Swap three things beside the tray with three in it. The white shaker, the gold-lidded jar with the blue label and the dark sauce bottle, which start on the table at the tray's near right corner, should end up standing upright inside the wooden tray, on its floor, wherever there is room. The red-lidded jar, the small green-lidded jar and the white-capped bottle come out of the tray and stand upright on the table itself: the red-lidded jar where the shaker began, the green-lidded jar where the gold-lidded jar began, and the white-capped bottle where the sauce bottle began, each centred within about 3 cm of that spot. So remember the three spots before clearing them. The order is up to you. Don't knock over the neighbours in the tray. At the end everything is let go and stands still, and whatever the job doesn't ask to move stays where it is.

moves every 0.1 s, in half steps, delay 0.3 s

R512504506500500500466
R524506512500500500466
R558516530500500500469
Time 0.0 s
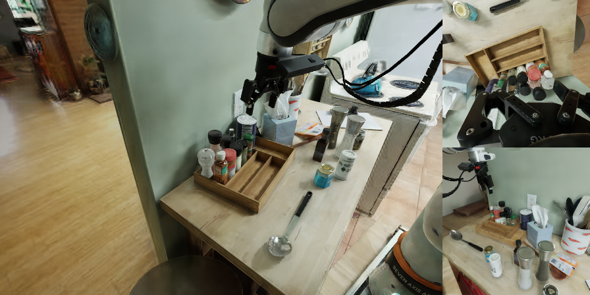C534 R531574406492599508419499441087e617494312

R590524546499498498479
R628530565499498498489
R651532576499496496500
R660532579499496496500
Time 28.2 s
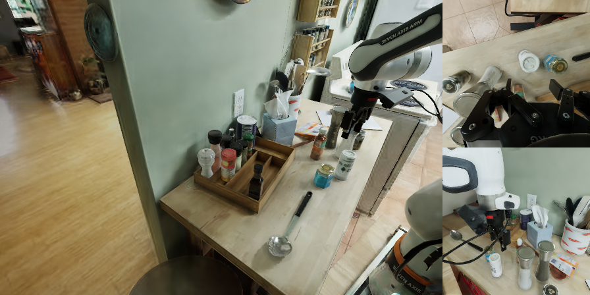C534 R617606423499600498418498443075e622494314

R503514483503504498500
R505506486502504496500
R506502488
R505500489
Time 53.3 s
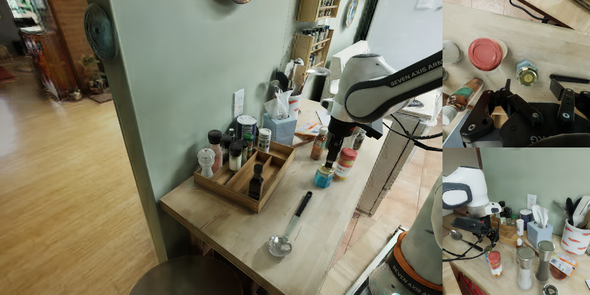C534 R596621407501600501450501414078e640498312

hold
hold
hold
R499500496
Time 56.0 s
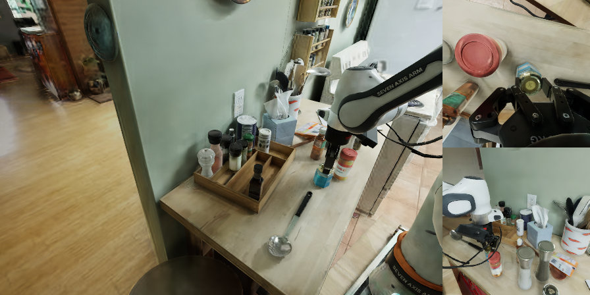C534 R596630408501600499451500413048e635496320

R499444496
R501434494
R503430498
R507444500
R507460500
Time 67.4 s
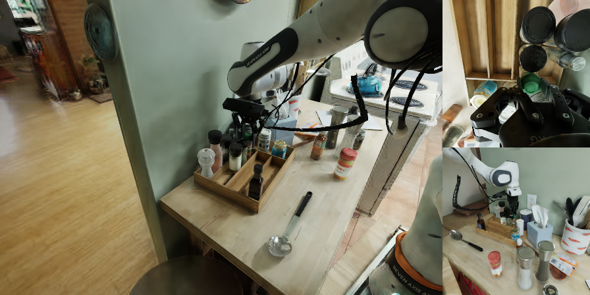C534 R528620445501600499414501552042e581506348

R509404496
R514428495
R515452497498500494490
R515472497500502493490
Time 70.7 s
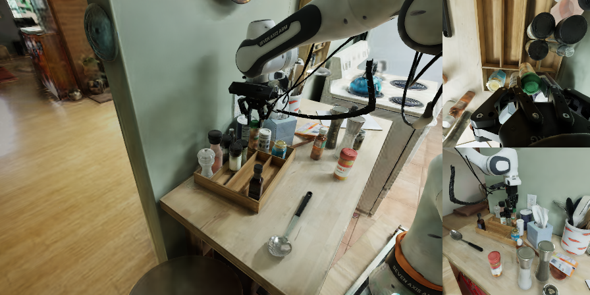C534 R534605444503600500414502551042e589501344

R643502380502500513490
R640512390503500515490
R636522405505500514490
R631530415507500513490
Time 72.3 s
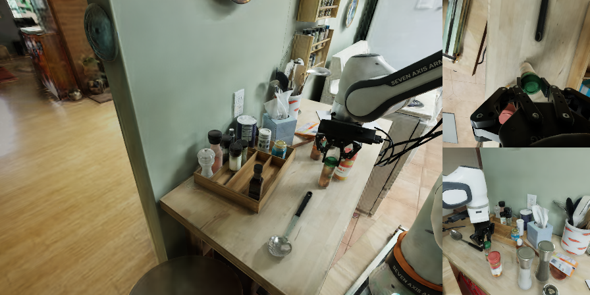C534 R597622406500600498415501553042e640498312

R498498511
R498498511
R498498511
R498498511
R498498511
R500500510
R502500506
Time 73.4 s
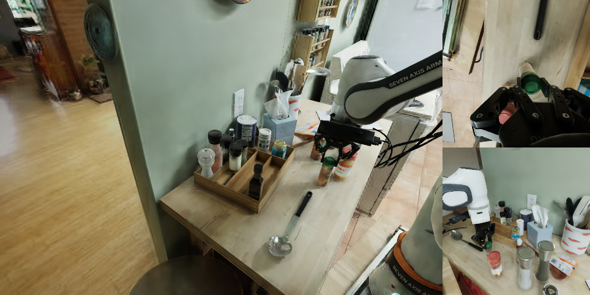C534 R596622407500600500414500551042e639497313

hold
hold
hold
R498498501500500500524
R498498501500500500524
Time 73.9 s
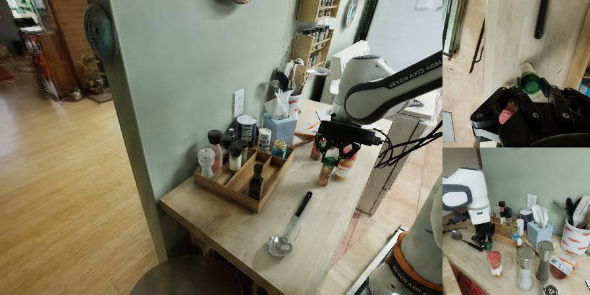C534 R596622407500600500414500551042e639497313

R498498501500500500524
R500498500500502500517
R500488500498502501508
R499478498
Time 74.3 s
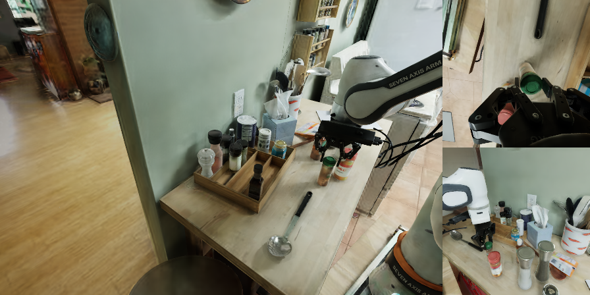C534 R596622408500600500414500551053e639497313

R499446498
R500416493
R500392490
R501380487
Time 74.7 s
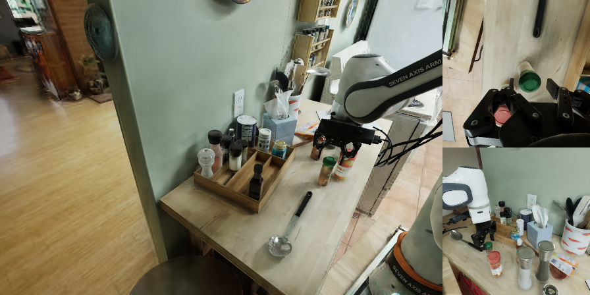C534 R596621408500600501414499551066e639497313

R502400486
R503424483
R504458482
R506480484
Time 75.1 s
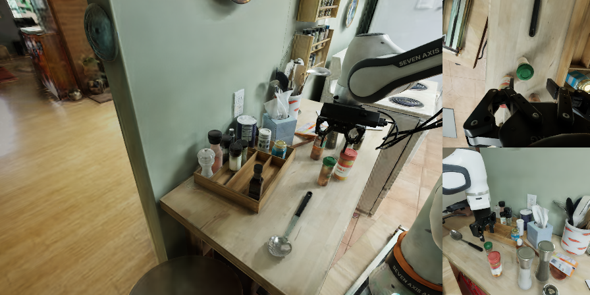C534 R596609410500600501414500551066e642499307

R504494485
R505498486
R503498488
R503498488
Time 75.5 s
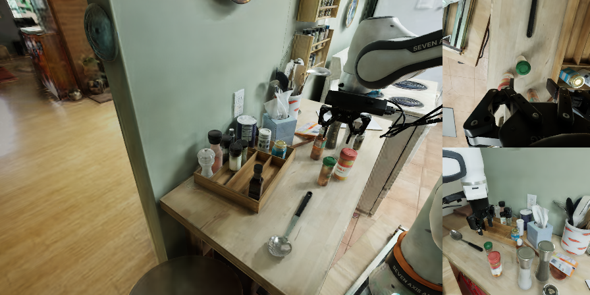C534 R596600409499600502414498551066e646501303

R502496489
R500496493
R499496496
hold
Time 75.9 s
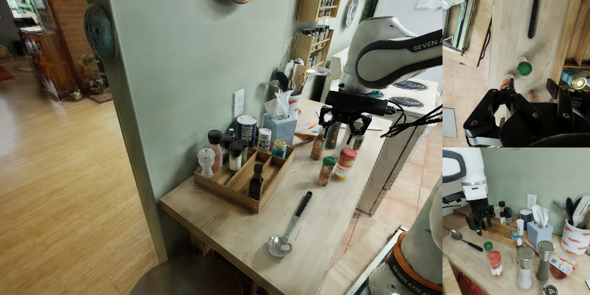C534 R596600408499600501414499551066e646501303

hold
hold
hold
hold
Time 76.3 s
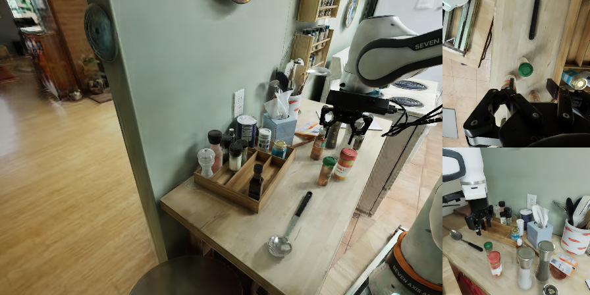C534 R597599408499600500414500552066e646502302

hold
hold
hold
hold
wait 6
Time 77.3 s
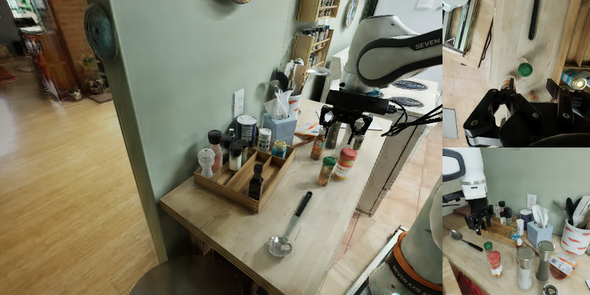C534 R596599407499600500414500552066e647502302

done
